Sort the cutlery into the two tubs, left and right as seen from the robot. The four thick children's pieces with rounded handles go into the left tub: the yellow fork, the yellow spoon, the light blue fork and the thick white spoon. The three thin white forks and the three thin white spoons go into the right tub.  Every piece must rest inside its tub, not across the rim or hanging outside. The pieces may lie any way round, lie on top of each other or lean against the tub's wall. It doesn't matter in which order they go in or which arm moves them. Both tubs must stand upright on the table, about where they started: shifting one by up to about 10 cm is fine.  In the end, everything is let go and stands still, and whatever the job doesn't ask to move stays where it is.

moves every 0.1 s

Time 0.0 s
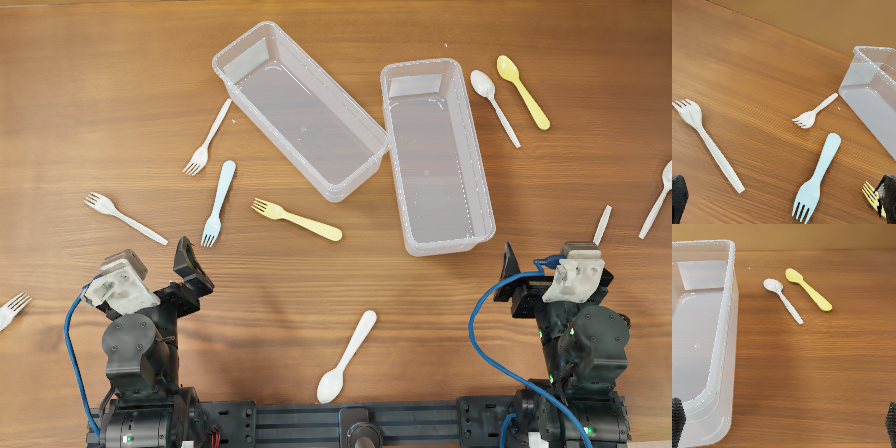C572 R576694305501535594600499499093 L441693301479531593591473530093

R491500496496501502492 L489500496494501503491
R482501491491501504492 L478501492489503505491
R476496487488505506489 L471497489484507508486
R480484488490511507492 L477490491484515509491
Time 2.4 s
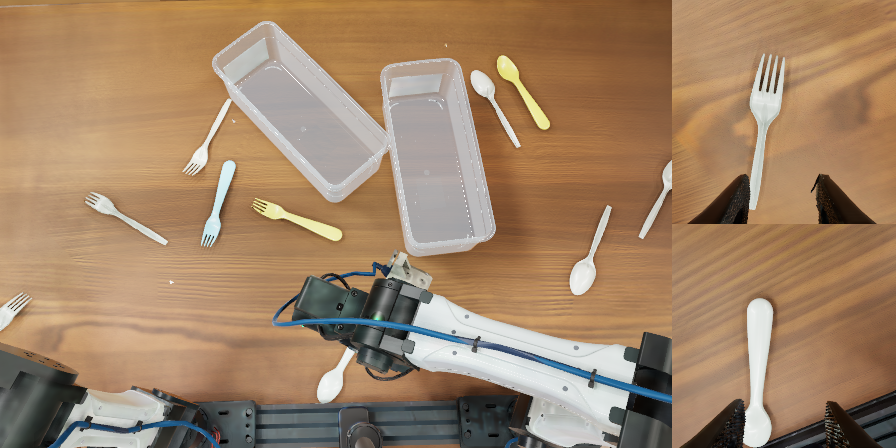C572 R519705274504600509590500456037 L377703276500599512593504464032

R480499494495505504500 L482505490492507502500
R481499495496504504500 L483504492494506501500
R481500496496504503500 L483505493494505500500
R483499497497504503500 L485505493495505500500
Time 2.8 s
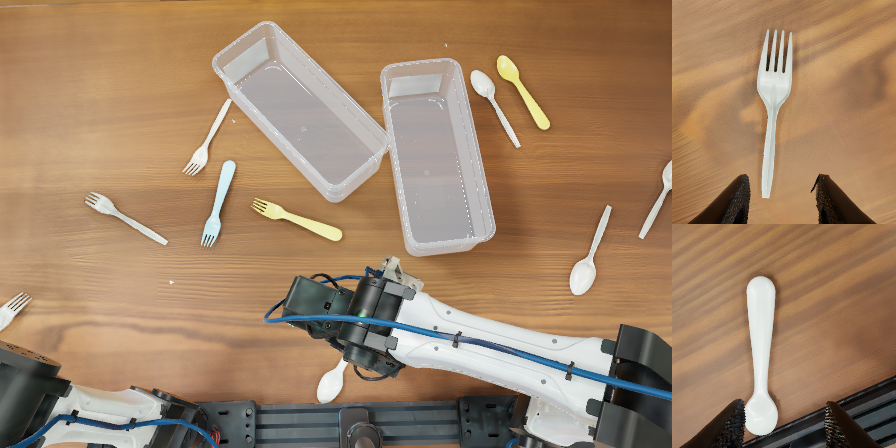C572 R516707272504600503588497453037 L374705275500600506591502459032

R482498498497503504500 L486504494495504500500
R483498498498503504500 L487503494496504500500
R483498498498503504500 L487504495496503500500
R484499498498503503500 L487504494496503500500
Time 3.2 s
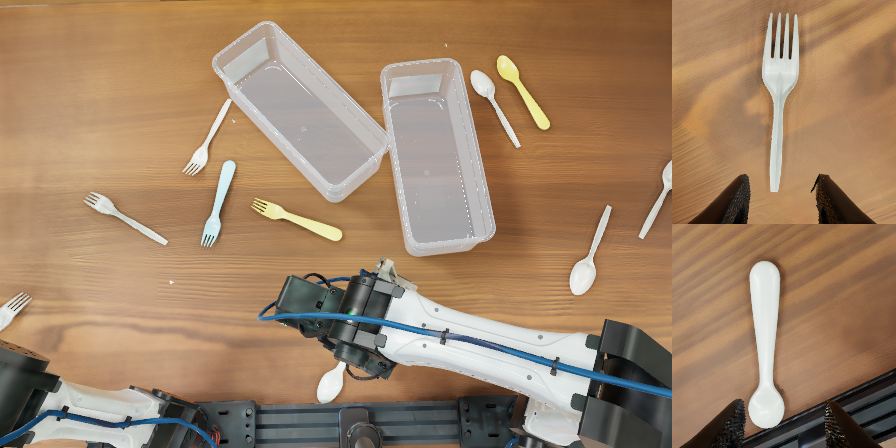C572 R514708271504600499587496452037 L371706274501600502589500455032

R485497499499502503500 L490503495497502500500
R487497500500502503500 L492502496
R489495501500501503500 L494501498
R489495502501501503500 L494500498
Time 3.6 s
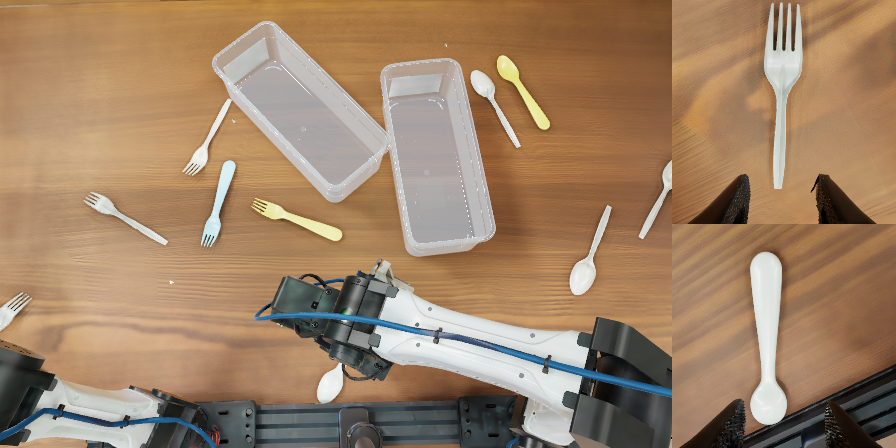C572 R513708270504600498587496451037 L370706273501600501589500454032

R490495502501501503500 L495501498
R490496502501501503500 L495501498
R493497501 L496501498
R495498501 L497500499
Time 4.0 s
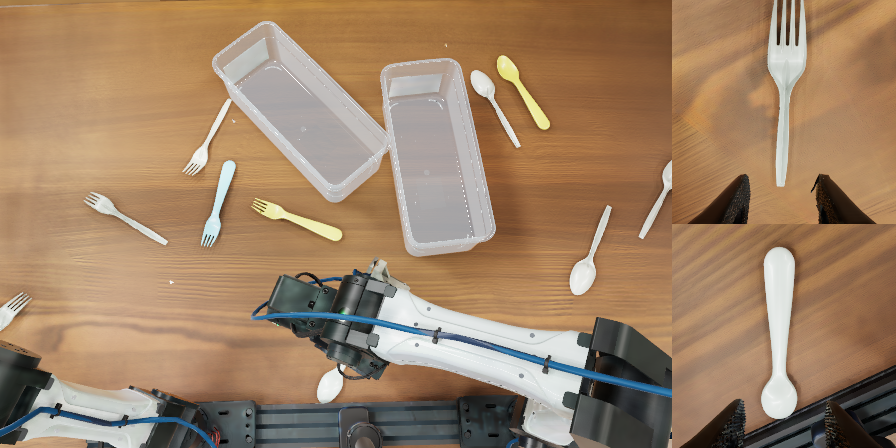C572 R511707271502600499587498451037 L369707273501600500589499454032

R498499500
hold
hold
hold
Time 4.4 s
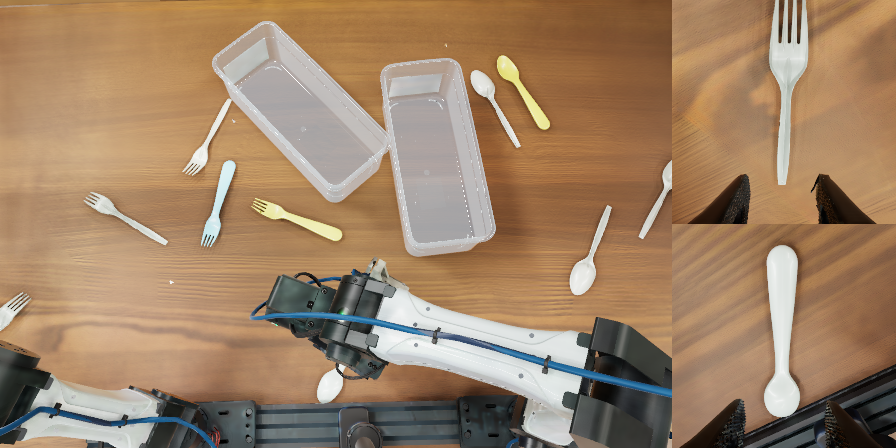C572 R510707271501600499587498450037 L369707273501600500589499454032

R499515501500500500514
R498530502500500500514
R504541499499501497507
R513541496497501494500
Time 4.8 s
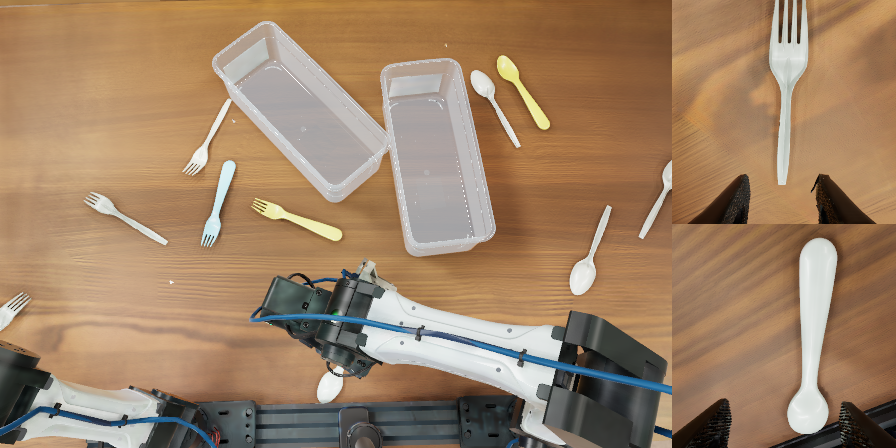C572 R506714272497600500587503450050 L369707273501600500589499454032

R514534496498501494500
R513529496498500496500
R514526496498500496500
R514523496498500495500
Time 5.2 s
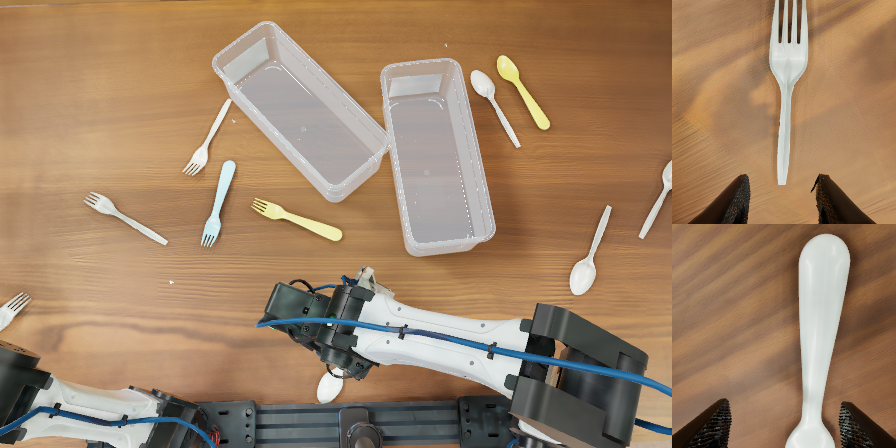C572 R506722272497600500586502450050 L369707273501600500589499454032

R514520497498500495500
R513518497499500496500
R514515497499500496500
R514514497499500496500
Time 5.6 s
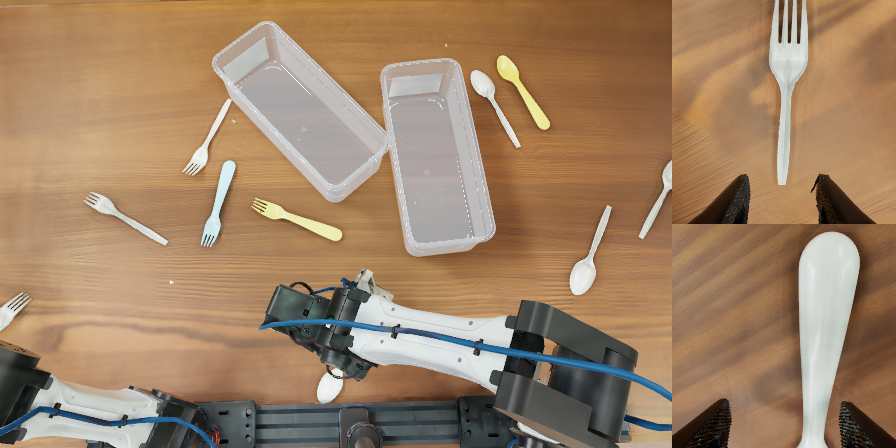C572 R506725272497600500586502450050 L369707273501600500589499454032

R514515497499500496500
R514517497499500495500
R514515496498500495500
R514512497499500495500
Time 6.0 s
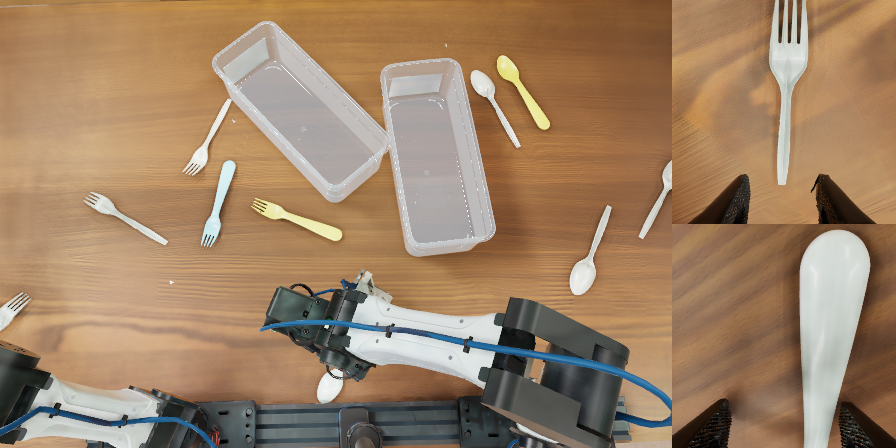C572 R506728272498600500586502450050 L369707272501600500589499454032

R514509497499500496500
R514509497499500496500
R514509497499500496500
R514509497499500496500
R514509497499500496500
R514509497499500496500
R514509497499500496500
R514509497499500496460
R514509497499500496460
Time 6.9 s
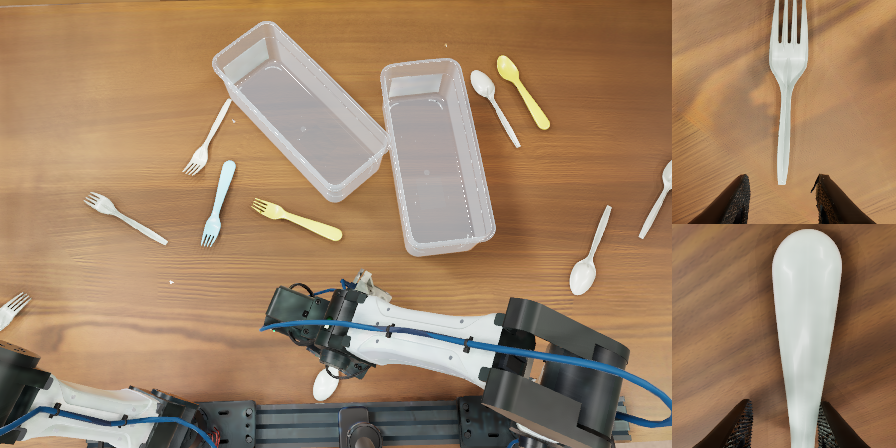C572 R505728272496600500586503450021 L369707272501600500589499454032

R515509496499500495470
R517509495498500495487
R517509495498500495489
R517509495498500494488
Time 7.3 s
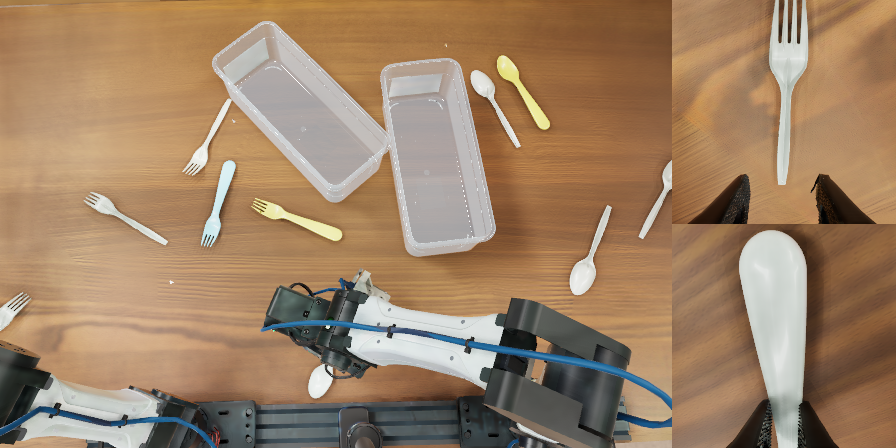C572 R505728273495600501586505450012 L369707272501600500589499454032

R517508495498500494489
R517497498498500494490
R516485501498500494490
R512474511499497496490
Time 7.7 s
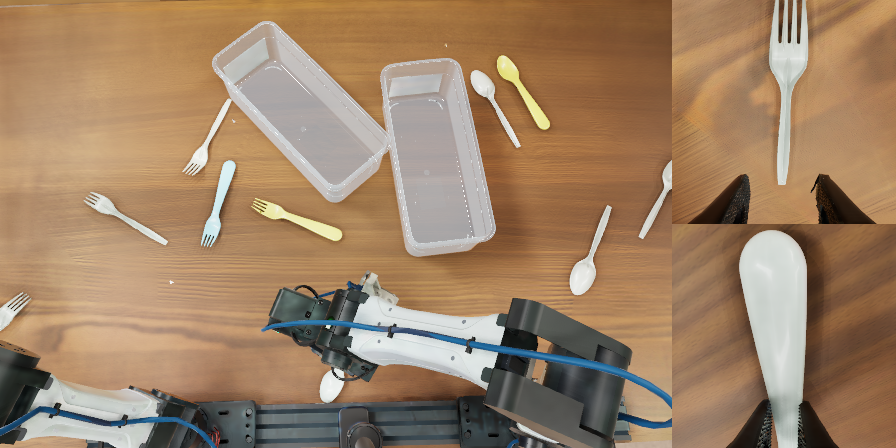C572 R510727271504600497586495450012 L369707272501600500589499454032

R498463525502494503490
R486454533504491508490
R484450536506488509490
R486451537506487509490
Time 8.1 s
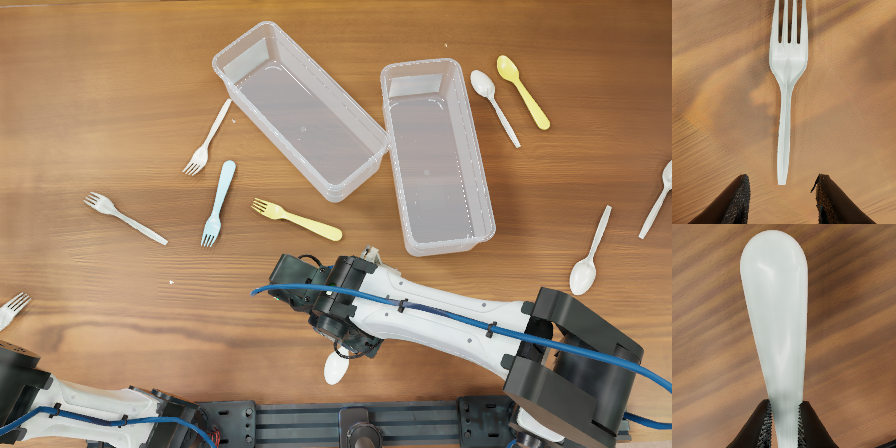C572 R510718279504600497589495454012 L369707272501600500589499454032

R488452539507486508490
R491461531507488507490
R491461531507487507490
R493459532507486506490
